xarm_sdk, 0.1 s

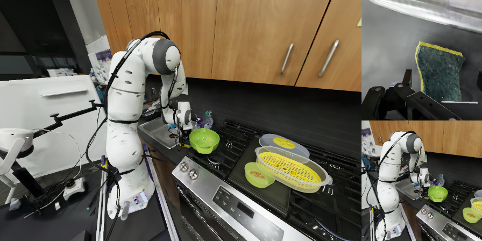R 396 207 157, -1 -4 -100, 88 48 -3, 88. Camera 40 -426 753, 40 79 -47, 88 -47 -4
arm.set_servo_cartesian([396.1, 206.7, 157.4, -178.5, 1.6, 118.9])
arm.set_gripper_position(850)

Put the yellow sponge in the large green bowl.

arm.set_servo_cartesian([397.1, 208.0, 145.1, -178.8, 2.5, 119.7])
